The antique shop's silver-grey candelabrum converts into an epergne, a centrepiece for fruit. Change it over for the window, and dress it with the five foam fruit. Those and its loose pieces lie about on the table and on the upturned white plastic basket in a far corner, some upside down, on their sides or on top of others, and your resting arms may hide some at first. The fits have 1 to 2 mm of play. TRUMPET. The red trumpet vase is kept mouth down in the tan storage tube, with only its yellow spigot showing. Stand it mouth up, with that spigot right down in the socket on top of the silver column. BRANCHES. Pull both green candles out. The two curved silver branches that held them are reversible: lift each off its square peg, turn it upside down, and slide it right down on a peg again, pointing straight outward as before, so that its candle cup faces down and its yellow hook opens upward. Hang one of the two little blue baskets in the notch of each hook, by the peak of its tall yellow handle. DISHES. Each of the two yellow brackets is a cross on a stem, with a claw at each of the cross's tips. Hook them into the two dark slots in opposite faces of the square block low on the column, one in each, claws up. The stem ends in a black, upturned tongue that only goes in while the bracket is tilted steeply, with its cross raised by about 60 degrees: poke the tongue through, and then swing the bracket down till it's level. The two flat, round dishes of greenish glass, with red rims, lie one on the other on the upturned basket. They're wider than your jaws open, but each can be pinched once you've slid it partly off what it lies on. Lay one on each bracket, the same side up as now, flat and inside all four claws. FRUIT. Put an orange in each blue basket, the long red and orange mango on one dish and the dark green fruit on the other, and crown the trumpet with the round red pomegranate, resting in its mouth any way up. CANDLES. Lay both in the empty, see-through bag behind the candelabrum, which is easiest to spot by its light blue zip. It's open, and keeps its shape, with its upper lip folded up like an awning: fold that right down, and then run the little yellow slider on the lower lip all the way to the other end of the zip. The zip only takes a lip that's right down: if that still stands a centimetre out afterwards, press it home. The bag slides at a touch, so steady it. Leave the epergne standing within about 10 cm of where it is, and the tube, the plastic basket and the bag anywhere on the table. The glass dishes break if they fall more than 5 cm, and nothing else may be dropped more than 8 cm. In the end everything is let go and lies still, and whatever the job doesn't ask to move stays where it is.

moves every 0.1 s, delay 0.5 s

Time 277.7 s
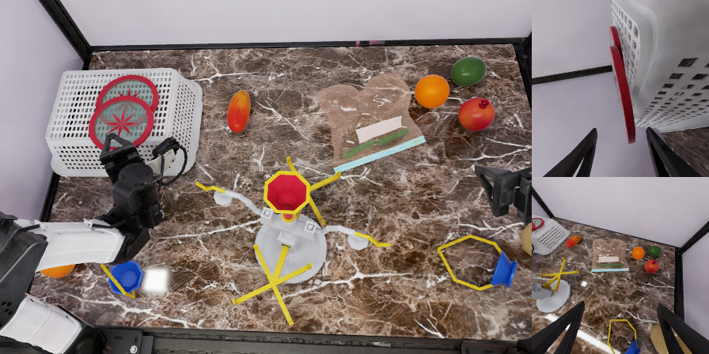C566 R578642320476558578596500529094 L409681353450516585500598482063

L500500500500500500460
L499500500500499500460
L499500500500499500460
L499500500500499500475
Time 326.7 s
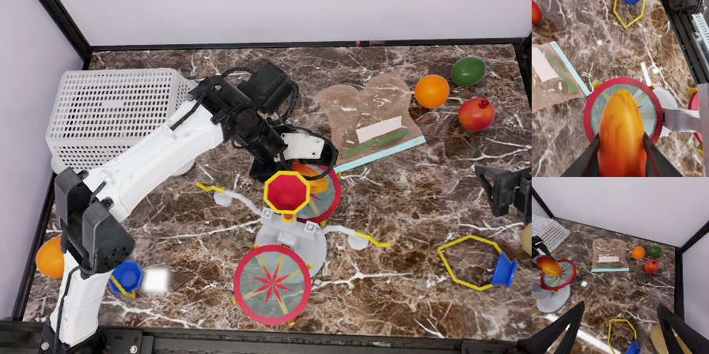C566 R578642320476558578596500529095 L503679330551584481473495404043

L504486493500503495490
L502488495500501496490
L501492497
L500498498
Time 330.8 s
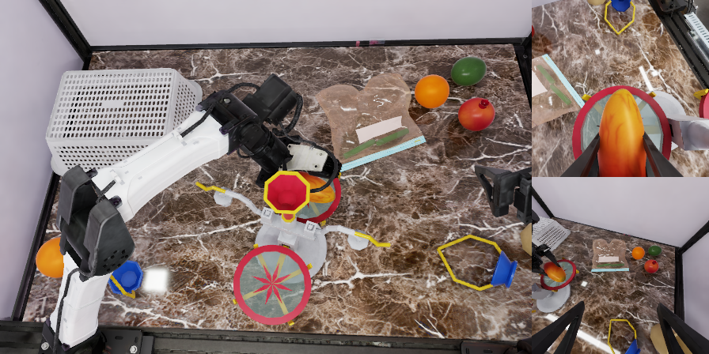C566 R578642320476558578596500529095 L506685327555580477464498407047

L500498500
L500498499
hold
L500498500
L500497500
L500497500
L500497500
L500497500
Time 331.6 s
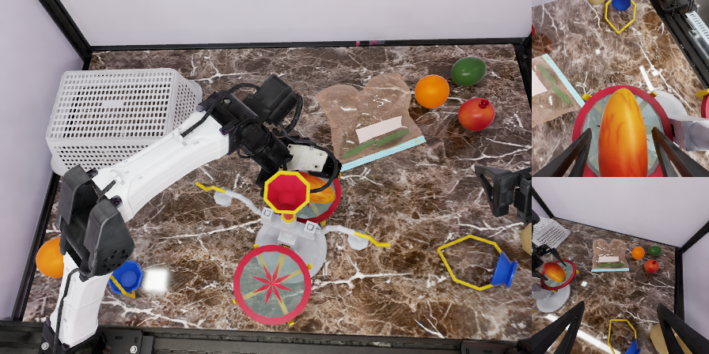C566 R578642320476558578596500529095 L506685328555580477464498407077

L500497500
L500497500
L500497500
L500497500
L500498500
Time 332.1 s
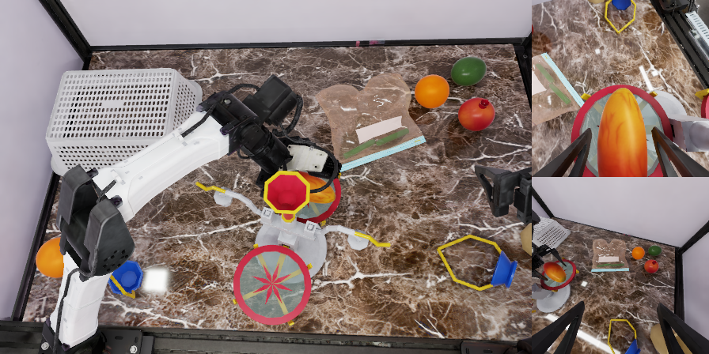C566 R578642320476558578596500529095 L506685328555580477465498406077

L500498500
L500498500
L500498500
L500498500
L500498500
L500498500
L500498500
L500498500
L500498500
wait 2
L500498500
R503510509500504500500 L497495501
R505521518500509500500 L495492502
R510541536502518500500 L489485503
R514554550503526500500 L484480505
R517560560505532500500 L481475506
R519555566509535500500 L479471509
R521547567513537501500 L481474507
R522543567515538501500 L483479504
R523538567517538501500 L479482509499497500500
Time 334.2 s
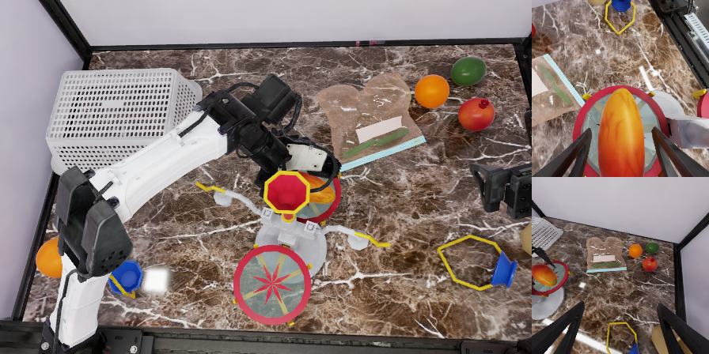C566 R579650324483560578598500522095 L506684327555580477465498406077

R523540566517538501500 L474484516500491500500
R523535563516534501500 L458476531502480500500
R523524564518531502500 L444472541503470501500
R521505553517522502500 L433466540504463501500
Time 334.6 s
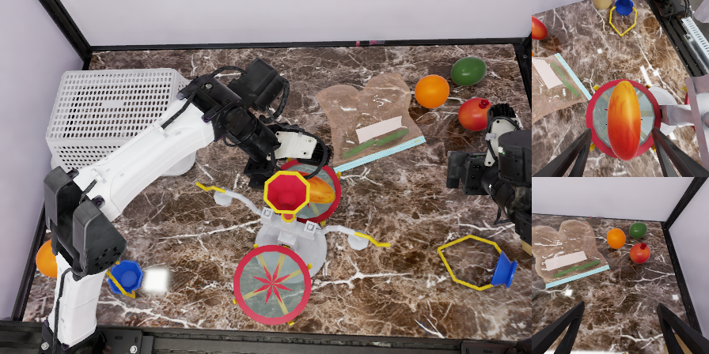C566 R584677341509564576600495493095 L501677330556581479467499406077

R522496540515516502500 L430464536505459501500
R519488523511510501500 L430462520505457500500
R513486514509507500500 L431460509505457498500
R508488509506505500500 L430464497505456496500
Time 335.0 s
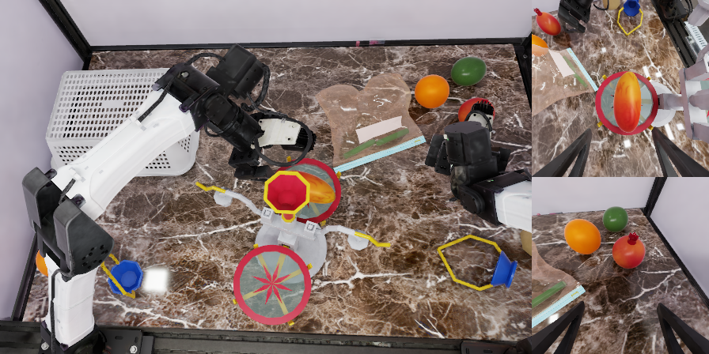C566 R590699357534561571593491463095 L493670335557581486476500403077

R506490506504504499500 L429467491506455494500
R506492505503504499500 L427476486506453491500
R506492505503504499500 L428481483506452489500
R506494504503503499500 L429489482507451486500
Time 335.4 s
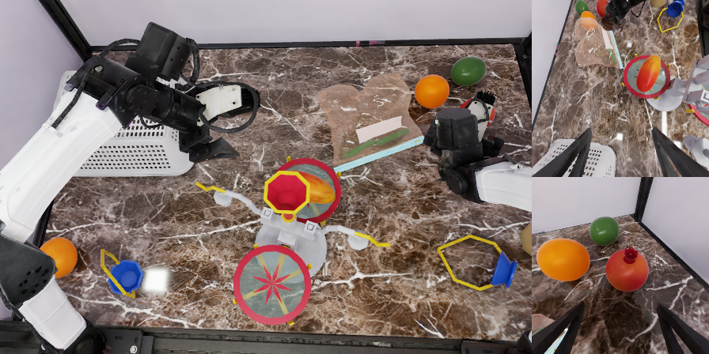C566 R594702368542555572587497451095 L471657342558581513514506401077

R505497502502503499500 L430494482508451483500
R504499500 L442500488507457484500
L453502494506464486500
L473502507503476491500
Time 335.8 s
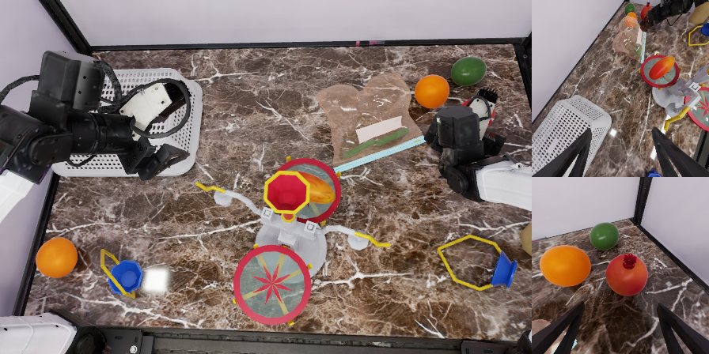C566 R594700369543553573587498450095 L449645334552575542553510416077

L485505514501485495500
L493505518499491498500
L496506518499494500500
L496505517499495500500
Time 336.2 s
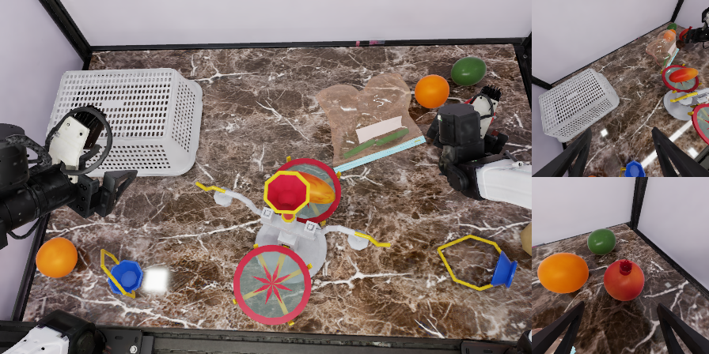C566 R596699369546551573585498447095 L429642322539563568584505447077

L496505516499496501500
L497505513499497501500
L498503508
L499500503
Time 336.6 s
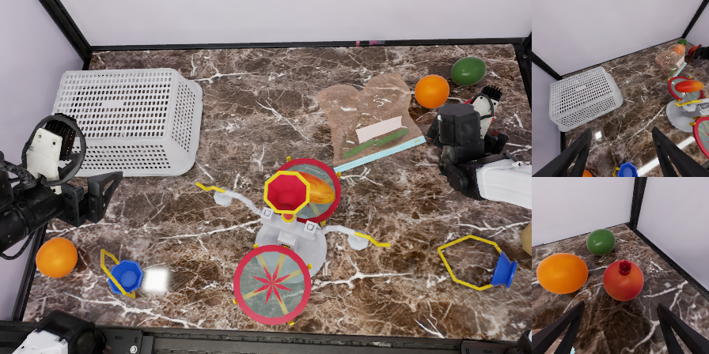C566 R596699369546551573585498447095 L424641321535558574591500458077

L499498500
L500498499
L500499498
L500499498
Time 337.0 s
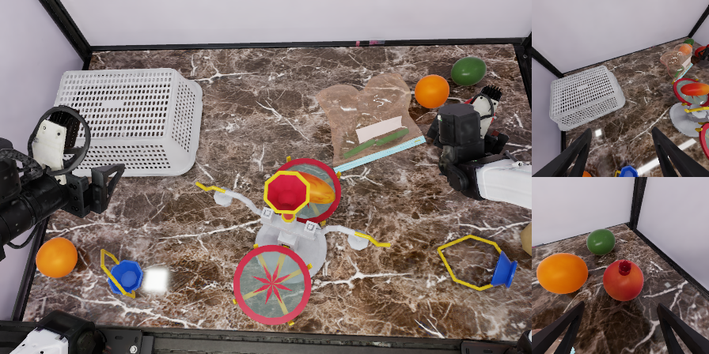C566 R596699369546551573585498447095 L424643325531560573592500461077

hold
hold
hold
hold
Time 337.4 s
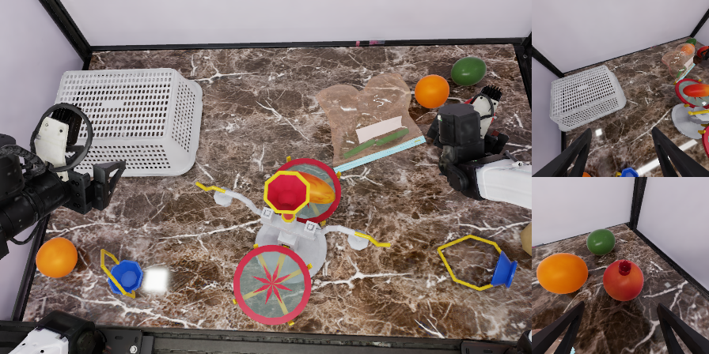C566 R596699369546551573585498447095 L424643326531560574592500461077

R502502504
R505503507
R510507516
R514512522
R515517527
R513518527499497500500
R507515523499496500500
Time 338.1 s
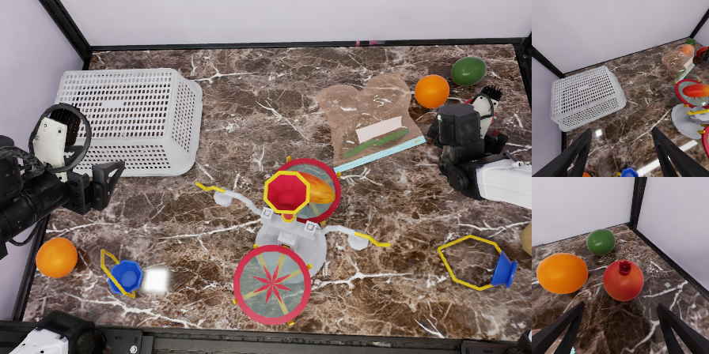C566 R596699370546551573585498447095 L424643326531559574592500461077

R503510519499495500500
R499505512500495500500
R497502507500496500500
R497502504500496500500
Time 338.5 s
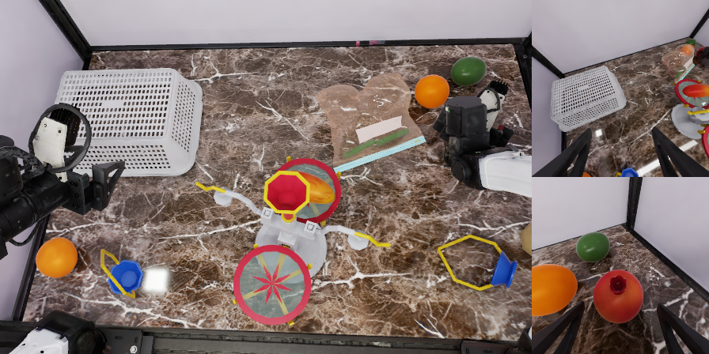C566 R602703375548551571583499444095 L424643326531559574592500461077

R497503503499497499500
R497503503499497499500
R497503502499497499500
R497503502
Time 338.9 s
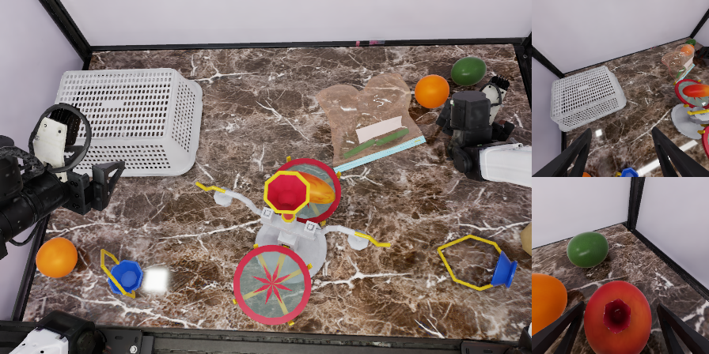C566 R604706380547552571583499445095 L424643326531559574592500461077

R498501501
hold
hold
R500500500500500500460
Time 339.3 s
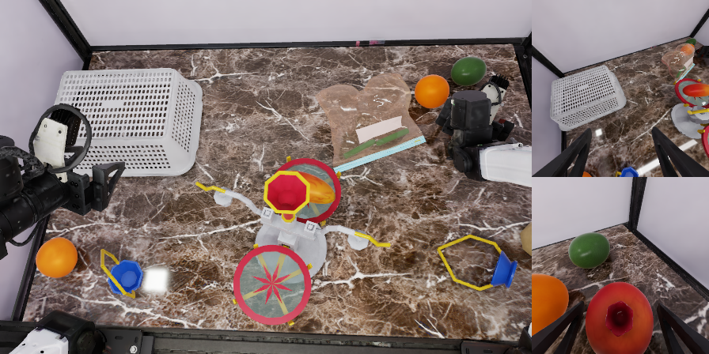C566 R604706380547551572584499446095 L424643325531560574592500461077

R500500500500500500460
R501500500500501500474
R501501500500501500491
R501500500500501500491
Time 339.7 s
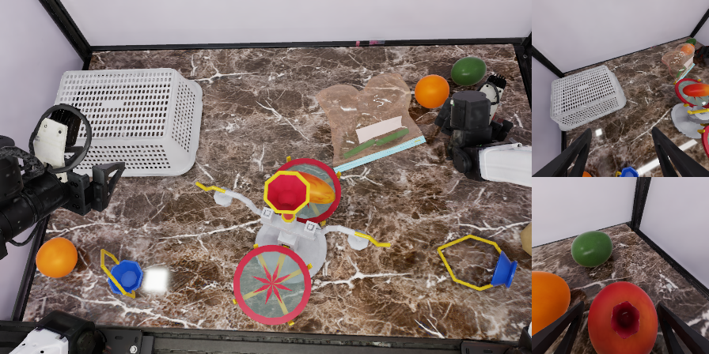C566 R603706381545552573585499448095 L424643325531560574592500461077

R501500500500501500491
hold
hold
hold
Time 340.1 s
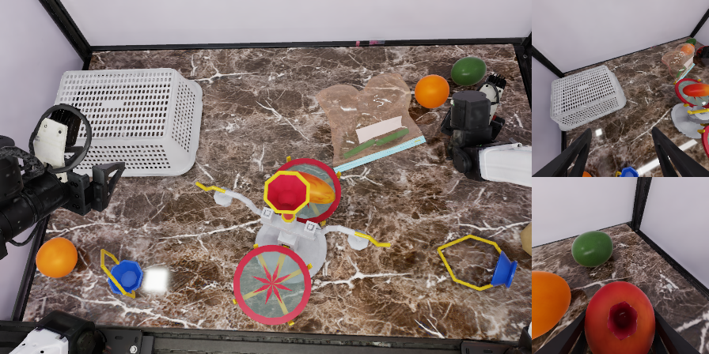C566 R603706381545552573585499448064 L424643325531560574592500461077

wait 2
R501489499
R501478499
R501467499
R501457498
R490451498502498501490
R479453498502495501490
R459452493501489501490
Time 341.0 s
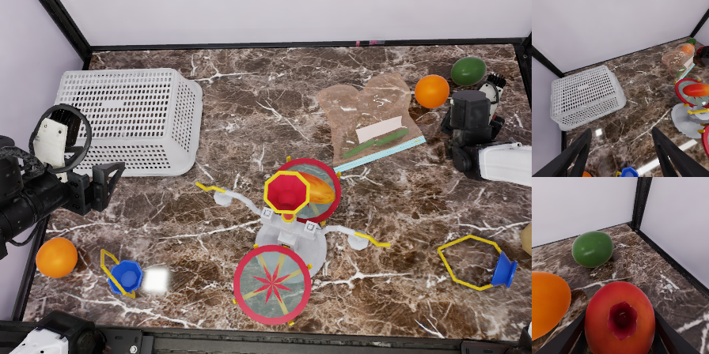C566 R603706381545552573585498448064 L424643325531560574592500461077

R442451488500485500490
R429445482500481500490
R427439479500479501490
R432439473500479500490
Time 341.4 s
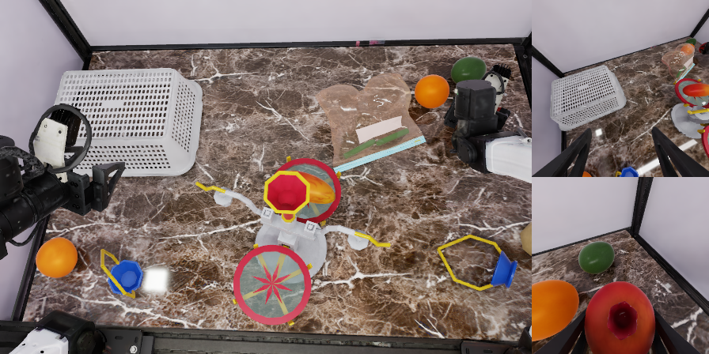C566 R603698382545552572585498448064 L424643325531560574592500461077

R437442468498479500490
R440446461498479499490
R440449457497478499490
R444450450497477498490
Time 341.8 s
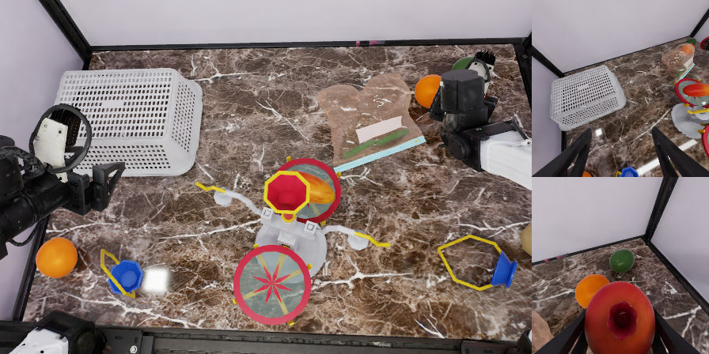C566 R587685380535552578591499459064 L424643325531560574592500461077

R447449447497477498490
R453449441498477498490
R457449438498477499490
R459452435498476498490
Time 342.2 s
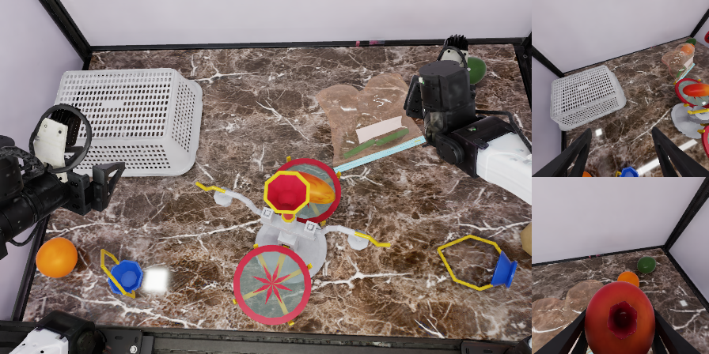C566 R567668374519550584597501477064 L424643325531560574592500461077

R459454436497475498490
R455456438498474498490
R452459440497474497490
R447463442498473497490
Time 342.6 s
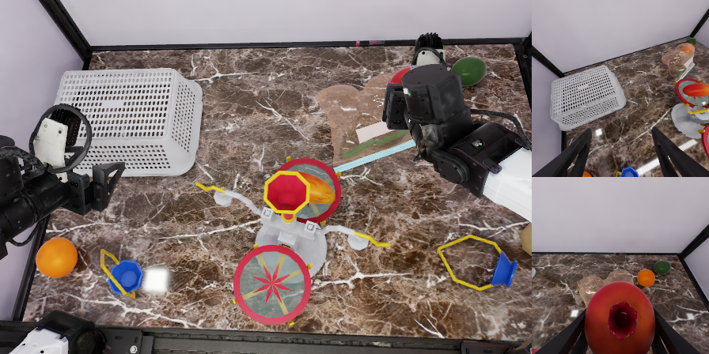C566 R550653361502551586600501498064 L424643325531560574592500461077

R444465445498473496490
R442472446498473496490
R441479447497473494490
R443484442497472493490
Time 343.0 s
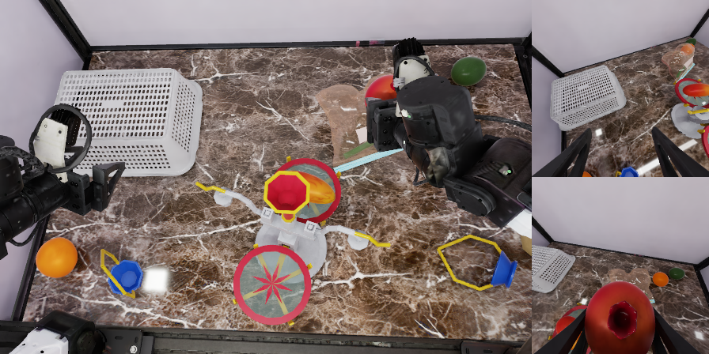C566 R535637345482550585598501520064 L424643325531560574592500461077

R447482438498472494490
R455491438498474495490
R462500440499476495490
R477516458498483495490
